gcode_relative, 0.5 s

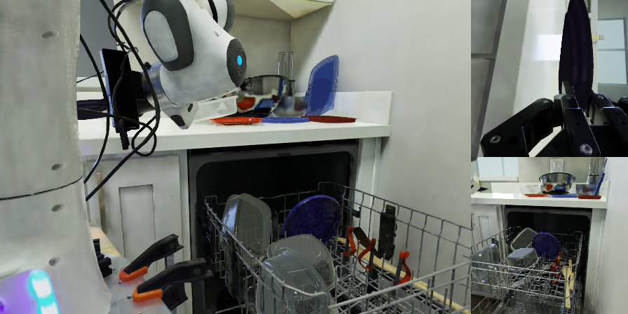R 169 362 74, -36 91 -21, -4 21 98, 13. Camera 2 -328 93, 59 78 -20, 80 -60 0

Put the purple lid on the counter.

G91 G1 X-19.3 Y35.3 Z-27.2 A0.2 B0.0 C-0.2 S2.8
